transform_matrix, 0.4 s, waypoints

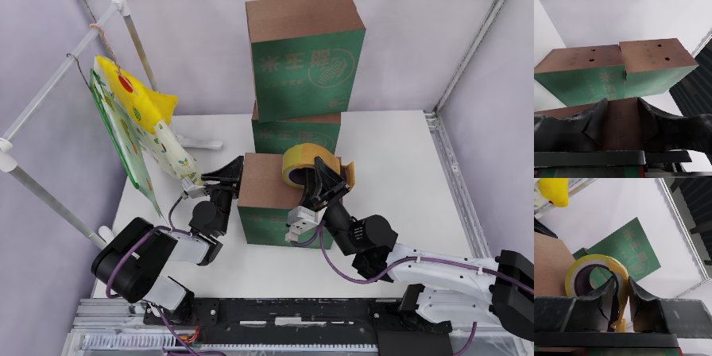R 253 -38 359, 74 56 37, -1 -54 84, 25. L 347 147 226, 98 -9 16, -16 1 99, 55. Camera -147 24 953, 53 5 -85, 3 -100 -5
right matrix: -0.673 -0.014 0.739 0.253 0.625 -0.544 0.559 -0.038 0.395 0.839 0.375 0.359; gripper: 0.025
left matrix: 0.087 -0.158 0.984 0.347 0.996 0.015 -0.086 0.147 -0.001 0.987 0.159 0.226; gripper: 0.055

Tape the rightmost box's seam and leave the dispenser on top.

right matrix: -0.661 0.033 0.750 0.251 0.611 -0.557 0.563 0.032 0.436 0.830 0.348 0.349; gripper: 0.000
left matrix: 0.086 -0.161 0.983 0.342 0.996 0.006 -0.086 0.145 0.008 0.987 0.161 0.224
